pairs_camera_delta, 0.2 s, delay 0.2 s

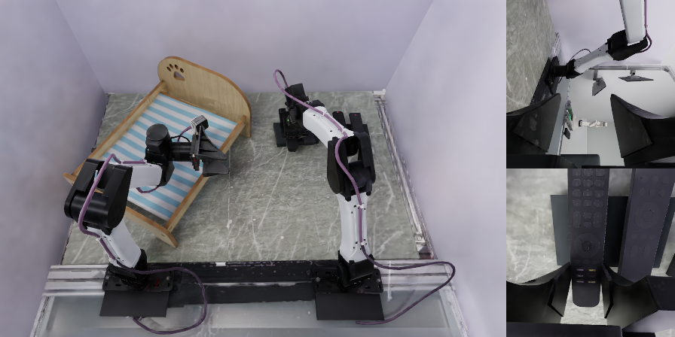R 137 -122 1116, -7 2 100, 99 -10 7, 39. L -84 -17 868, 100 1 0, 1 -50 -87, 70. Camera 958, 2 -50 -86

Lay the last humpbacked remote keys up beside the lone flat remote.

R: position x=-1 y=-2 z=-3 rotation rx=+0.6 ry=-0.3 rz=+0.8 grip=+16 | L: position x=+0 y=+0 z=+0 rotation rx=+0.1 ry=+0.0 rz=+0.0 grip=-1
